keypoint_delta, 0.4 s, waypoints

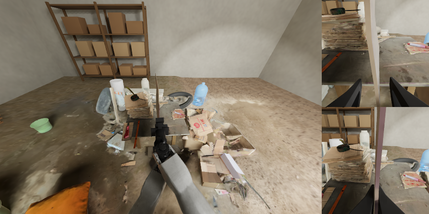R -15 462 481, -11 1 99, 99 0 11, 3. L -12 631 476, -10 1 99, 99 1 10, 38. Base. Camera 727, 0 58 81, 100 0 0

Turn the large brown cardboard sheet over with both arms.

R500500500505500501496500500 L500499503462498497537499504 B500500500
